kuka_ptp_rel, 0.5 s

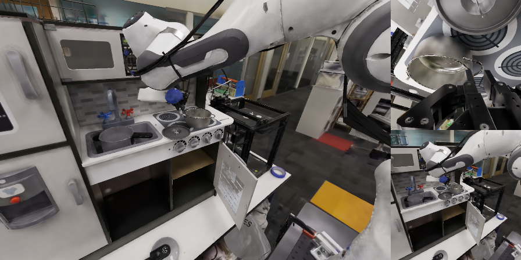R joints 32 24 -17 -84 -28 105 83, 681 94 615, 17 -52 -83, 87 48 -12, 18. Camera 154 464 859, 66 -58 -48, -64 -77 5

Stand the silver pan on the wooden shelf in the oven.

PTP_REL {A1 -5.15, A2 2.52, A3 6.04, A4 5.88, A5 -8.31, A6 -16.08, A7 21.81}
GRIP(17.5)
